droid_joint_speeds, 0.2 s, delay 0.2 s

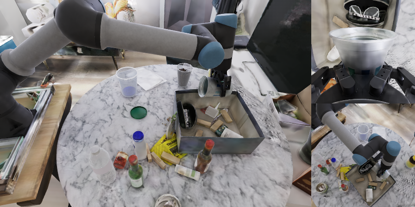R joints -185 -30 41 -107 -101 175, 881 6 158, 8 -20 -98, 2 98 -20, 75. Camera 516 -519 623, 11 72 -69, 99 -15 0

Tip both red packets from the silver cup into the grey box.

[-0.01, -0.01, 0.02, -0.03, 0.02, -0.01, 0.12]
